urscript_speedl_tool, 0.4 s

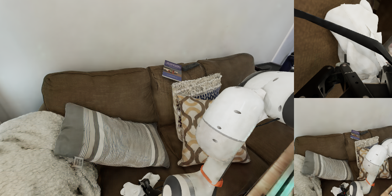R 17 726 287, -43 66 62, -37 -75 54, 41. Camera 947, 3 57 82, 100 -5 0

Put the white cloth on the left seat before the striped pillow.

speedl(in_tool([0.001, 0.001, -0.001, -0.01, 0.01, -0.01]), a=5)
rq_move(19)
